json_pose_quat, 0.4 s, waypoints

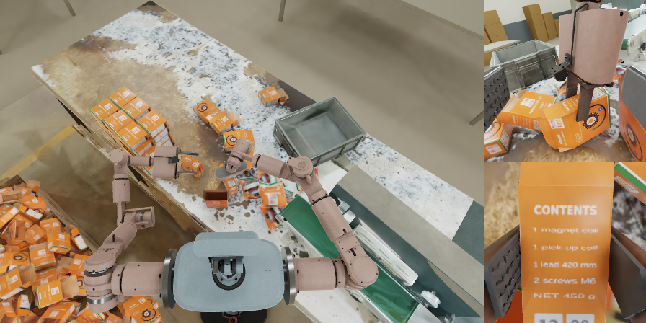R 516 15 90, 27 11 -96, 36 -93 0, 46. L 517 162 233, -2 -100 -8, -98 3 -21, 82. Camera -104 -18 1376, 48 -3 -88, -3 -100 2
{"right": {"position": [0.516, 0.015, 0.090], "rotation": [0.028, -0.972, -0.183, -0.145], "gripper": 0.046}, "left": {"position": [0.517, 0.162, 0.233], "rotation": [0.431, 0.458, -0.575, 0.523], "gripper": 0.082}}

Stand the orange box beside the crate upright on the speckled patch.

{"right": {"position": [0.521, 0.015, 0.115], "rotation": [0.026, -0.972, -0.186, -0.143], "gripper": 0.045}, "left": {"position": [0.516, 0.162, 0.232], "rotation": [0.432, 0.458, -0.575, 0.522]}}
